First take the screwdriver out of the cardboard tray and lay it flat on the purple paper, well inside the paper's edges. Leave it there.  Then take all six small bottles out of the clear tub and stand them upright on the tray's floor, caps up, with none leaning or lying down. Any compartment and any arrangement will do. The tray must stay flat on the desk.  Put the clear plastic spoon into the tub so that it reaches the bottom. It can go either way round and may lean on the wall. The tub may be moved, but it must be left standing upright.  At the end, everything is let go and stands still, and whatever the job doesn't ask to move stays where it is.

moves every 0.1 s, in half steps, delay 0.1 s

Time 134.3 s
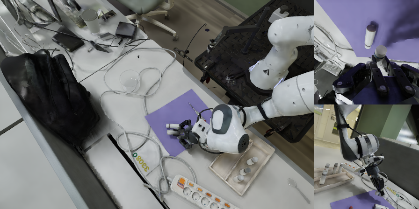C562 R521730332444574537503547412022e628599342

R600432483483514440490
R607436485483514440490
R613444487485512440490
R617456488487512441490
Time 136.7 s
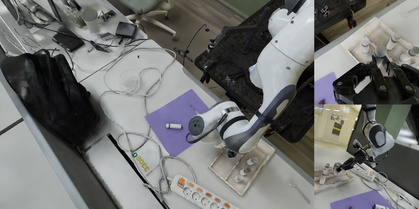C562 R589725314568574501502501400022e608586363

R516544496499500481490
R513538497500500484490
R513522497502500486490
R513516497501500488490
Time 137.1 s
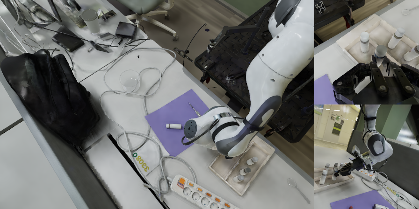C562 R590732314571570500501500400022e603592359

R513510497501498490490
R513508499500498492490e495516486
R513502499502498492490
R512504501502498492490
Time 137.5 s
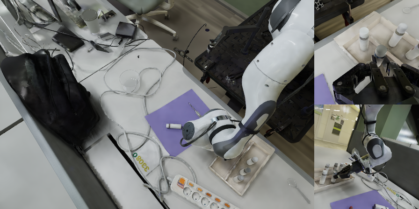C562 R590735313572569499500499400022e602594358

R512506503504498493490
R512504503503498495490
R512510503503498495490
R512514503503498495490
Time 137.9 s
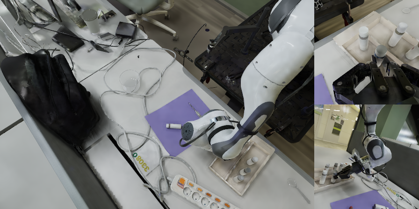C562 R590735313573568499500498400022e601595357

R512514503503498495490
R512514503
R512514503
R512514503
R512514503
R512514503
R512514503
R512514503
R506512502502500499490
R499510502500500500490
R499510502500500500514
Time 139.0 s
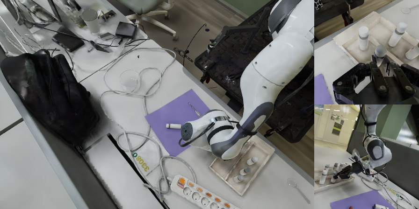C562 R590735313573568499500498400022e601596357

R499510502500500500514
R499510502500500500514
R503508503502500501507
R482482504
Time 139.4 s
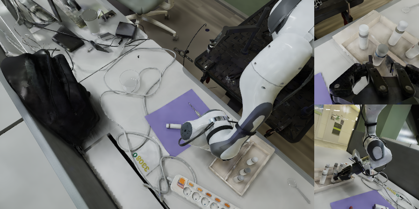C562 R589737313573568498500497400036e601596357

R460456502
R443420505
R437390512503500503500
R430400529505498503500
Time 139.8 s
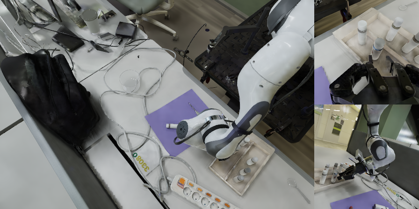C562 R581732312572569496499496400036e600595358

R424418544507500506500
R424442554509500504500
R450464547510500503500
R448476546510500501500
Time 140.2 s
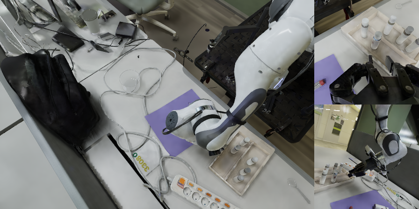C562 R569724316568573495497495400036e599593362

R444482547508498502500
R429484549508498502500
R446486541508496500500
R441490544508496500500
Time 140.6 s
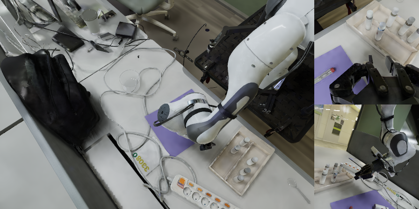C562 R559723321566575494495496400036e597593363

R436494547508496502500
R425496550507496504500
R443494543506496500500
R439494544506496500508
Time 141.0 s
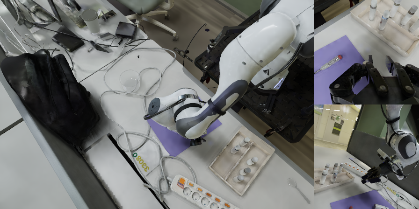C562 R549723325563577494494496400036e593596364

R434496545508496502508
R423498550507496504506
R444496541508494502500
R439496544508496500500
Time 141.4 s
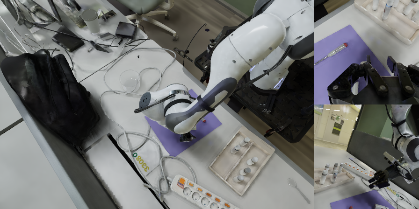C562 R539724330560579493493496400044e590599365

R434496545508496500500
R423498550508496502500
R441496542506496500500
R437496543506496502505
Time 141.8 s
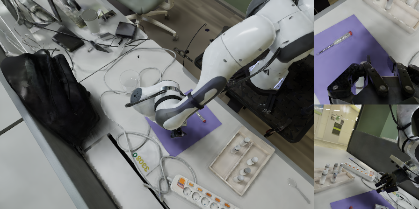C562 R529725334558581493493497400044e585603366

R432498544508496502505
R426498546508496502500
R441496542508496500500
R446496539508496500500
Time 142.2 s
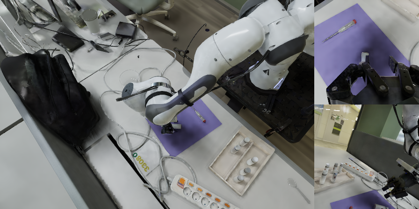C562 R519726339555583493492497400049e581608368

R453496535508496500500
R458494532506496500500
R465494530507496498500
R471492530507496498500e484528504
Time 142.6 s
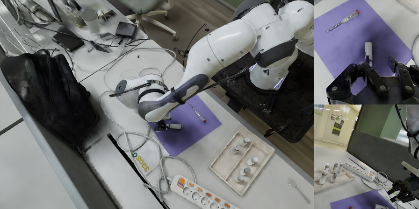C562 R512727341554584493491497400049e578612369

R476492529507496498500
R479492523507496498500
R483490518505498497500
R485490517
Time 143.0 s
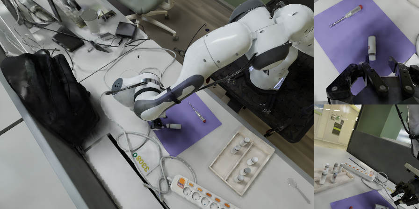C562 R508728344553585494492498400049e576615370

R485490517
R490488516
R494488515
R499488512
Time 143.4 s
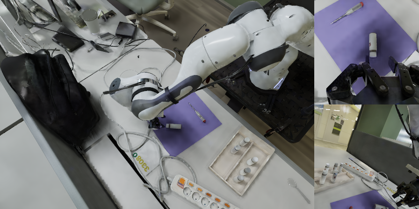C562 R506728345553585494492498400049e575617370

R501486511
R502486509
R501488511
R499492510
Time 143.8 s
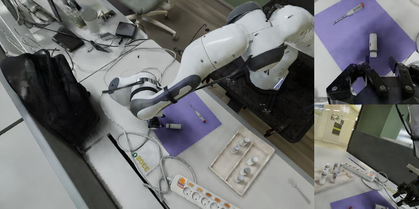C562 R506727345554584494492498400049e575617370

R500496508
R500500506
hold
hold
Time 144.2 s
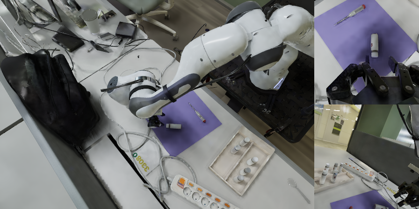C562 R506726346554584495493499400049e575617371

hold
hold
R501500496
R501500496
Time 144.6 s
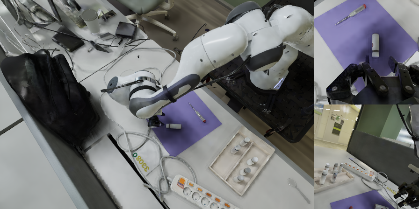C562 R506726347554584496493500400049e575617371

R501500496
hold
hold
hold
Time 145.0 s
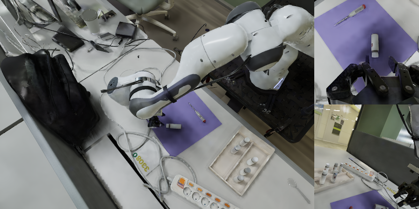C562 R506726346555584496493500400049e575617370

hold
R517518498
R535536499
R550554497
R561564497
R565572497
R563574498
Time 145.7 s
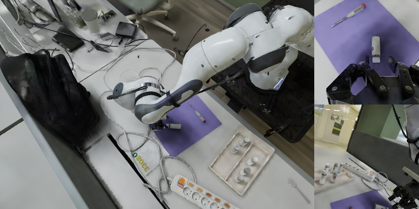C562 R513735346556583498493502400049e576618368

R554562498495500505500
R535538499493502504500
R521516499493502504500
R509502498491502504500
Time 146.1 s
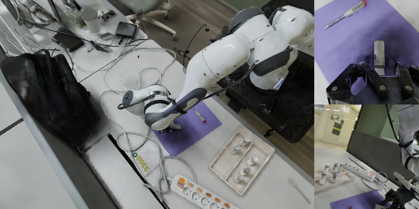C562 R519743346555583500494504400049e577618366

R505496497491504504500
R505494495491504504500
R505494495491504504500
R506494500493502502500
